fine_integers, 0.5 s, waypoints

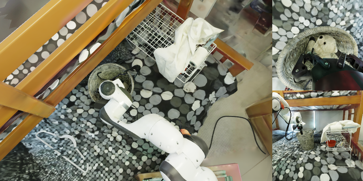R 613 459 210, 16 11 -98, 26 96 15, 88. Camera 310 311 1411, 25 -2 -97, -8 -100 0
61338,45903,20968,4050,29681,1938,8760

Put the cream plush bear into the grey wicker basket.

61285,46482,20920,4057,26400,1361,8800
